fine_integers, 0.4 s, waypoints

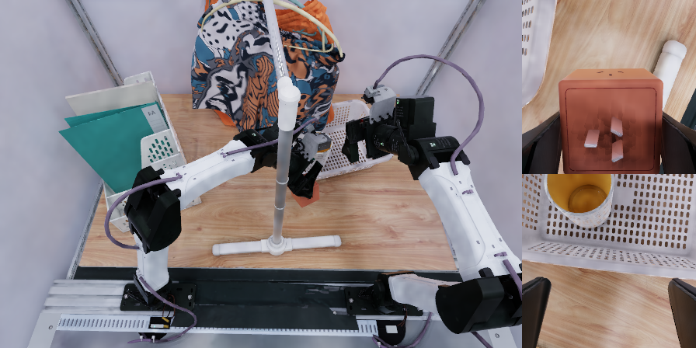R 345 -230 251, 72 30 -63, 38 -92 0, 83. L 274 -93 150, 6 -69 -72, -84 -42 34, 60. Camera -111 12 858, 51 2 -86, 2 -100 -1
34547,-23037,25073,-26381,-5227,-12577,8311,27428,-9293,15035,21590,-11504,5296,6043

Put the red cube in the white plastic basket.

28773,-22456,25263,-24272,-5237,-16491,8337,30270,-13766,18367,19355,-9250,3070,1936
